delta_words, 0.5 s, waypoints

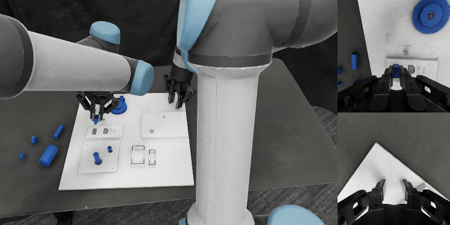R 25 700 699, -17 97 -14, 67 1 -74, 30. L -228 656 590, -24 96 -13, 97 24 -1, 11. Camera 726, 0 74 68, 100 0 0

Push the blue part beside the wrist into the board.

R open 1 L right 31 up 3 near 18 ccw 2 tipleft 4 close 11
